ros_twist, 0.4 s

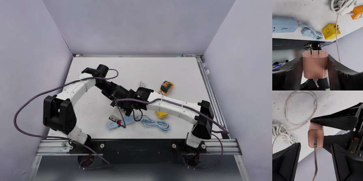R 236 80 190, 34 41 -84, 35 78 52, 55. L 265 103 150, -3 -54 -84, 75 -57 33, 43. Camera -112 12 853, 52 0 -86, -1 -100 0

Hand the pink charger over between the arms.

right_twist: {linear: {x: 0.016, y: 0.016, z: -0.050}, angular: {x: -0.04, y: 0.01, z: 0.01}}
right_gripper: {position: 0.053}
left_twist: {linear: {x: 0.000, y: 0.000, z: 0.002}, angular: {x: -0.01, y: 0.00, z: 0.02}}
left_gripper: {position: 0.000}
